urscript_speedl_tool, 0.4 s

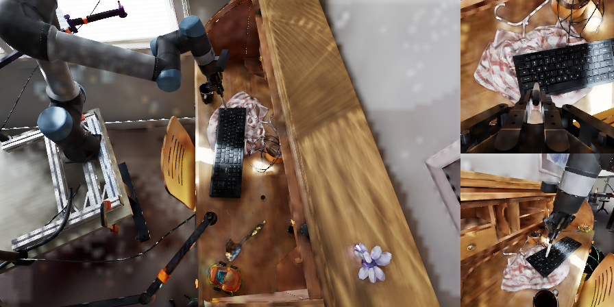R -44 804 715, 29 95 -9, -29 0 -96, 12. Camera 1030, 0 89 46, 100 0 0

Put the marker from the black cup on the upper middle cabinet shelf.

speedl(in_tool([0.131, 0.016, -0.008, 0.04, 1.23, -0.02]), a=5)
rq_move(254)
